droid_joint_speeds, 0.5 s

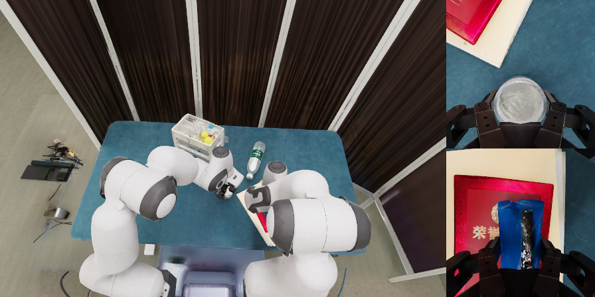R joints -1 -1 -1 -162 -8 155 112, 337 -268 67, -11 -5 -99, -47 88 1, 48. L joints -14 24 -21 -131 1 153 44, 418 -76 50, -8 -10 -99, -83 55 1, 54. Camera -92 -38 1229, 54 -1 -84, 1 -100 2

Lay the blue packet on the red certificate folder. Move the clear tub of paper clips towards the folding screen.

[-0.03, 0.18, -0.05, 0.06, -0.02, 0.12, -0.01, 0.43, 0.05, -0.16, -0.13, -0.32, -0.07, 0.13, 0.21, 0.83]
